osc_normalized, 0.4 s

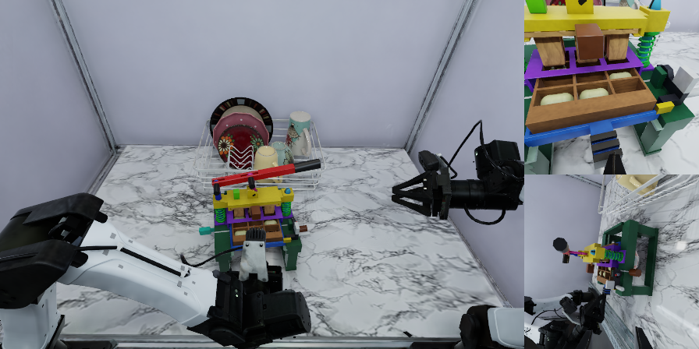R 257 -293 229, 34 88 -32, 16 -39 -91, 29. L 166 3 115, 93 -15 -33, -13 -99 9, 0. Camera -186 11 652, 77 -1 -64, 0 -100 2

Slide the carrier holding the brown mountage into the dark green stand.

[0.116, 0.103, 0.184, -0.164, -0.222, 0.210, 0.80, -0.037, -0.007, 0.000, 0.000, 0.000, 0.000, 1.00]
